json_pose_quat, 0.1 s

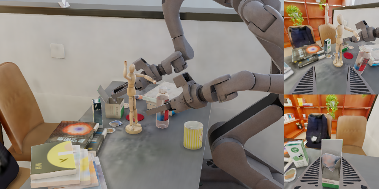R 581 -13 112, 87 0 -49, 0 -100 0, 58. L 373 315 185, 66 -56 -50, -64 -77 1, 99. Camera 363 1788 845, 5 -92 -38, -100 -5 0
{"right": {"position": [0.581, -0.013, 0.112], "rotation": [0.000, -0.864, -0.003, -0.503], "gripper": 0.058}, "left": {"position": [0.373, 0.315, 0.185], "rotation": [0.174, 0.813, -0.294, 0.471], "gripper": 0.099}}

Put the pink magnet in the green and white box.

{"right": {"position": [0.579, -0.011, 0.102], "rotation": [0.002, -0.865, -0.004, -0.502], "gripper": 0.048}, "left": {"gripper": 0.100}}
